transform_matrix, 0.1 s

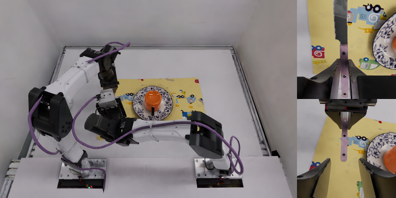R 235 161 181, 94 19 -29, 22 -97 7, 44. L 337 180 146, 27 0 -96, 18 -98 5, 12. Camera -111 12 851, 49 0 -87, 0 -100 0
right matrix: 0.270 0.217 0.938 0.235 0.133 -0.973 0.187 0.161 0.954 0.074 -0.292 0.181; gripper: 0.044
left matrix: 0.946 0.181 0.267 0.337 0.187 -0.982 0.005 0.180 0.263 0.046 -0.964 0.146; gripper: 0.012

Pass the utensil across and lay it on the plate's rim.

right matrix: 0.271 0.217 0.938 0.235 0.132 -0.973 0.187 0.161 0.954 0.073 -0.292 0.181; gripper: 0.045
left matrix: 0.929 0.213 0.301 0.327 0.216 -0.976 0.023 0.183 0.299 0.044 -0.953 0.169; gripper: 0.000
